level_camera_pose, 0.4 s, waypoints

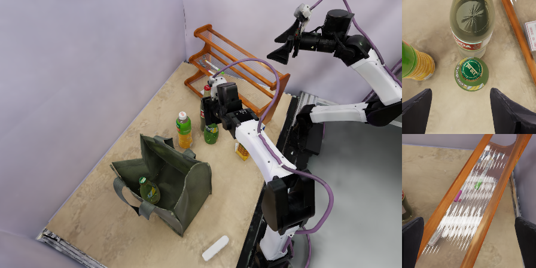R 274 476 719, -88 17 45, 43 -11 89, 90. L 47 643 531, -29 59 75, 94 1 35, 58. Camera 874, 0 83 56, 100 0 0
R568619430412517545543489589090 L512661383471559575594501535058

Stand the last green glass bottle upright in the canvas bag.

L511676393475559576595500532058
